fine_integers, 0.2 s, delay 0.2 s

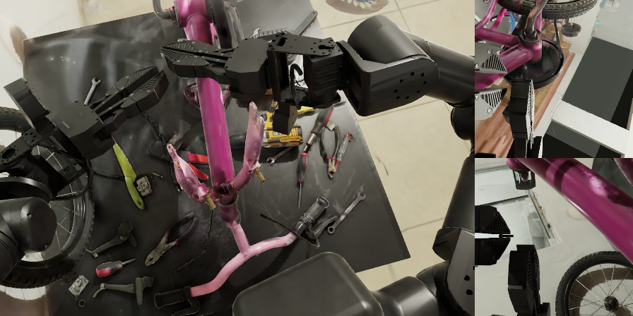R 514 -3 440, 69 67 -27, -62 74 26, 5. L 500 34 414, 35 -93 -13, -84 -37 39, 20. Camera 150 44 971, 28 -13 -95, -42 -91 0
51372,-254,44014,-4646,18452,7210,512,49957,3400,41379,16879,-7252,11165,1997

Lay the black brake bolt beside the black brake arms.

51365,-251,44009,-4647,18435,7210,0,50774,1335,41286,16925,-7474,11296,1796
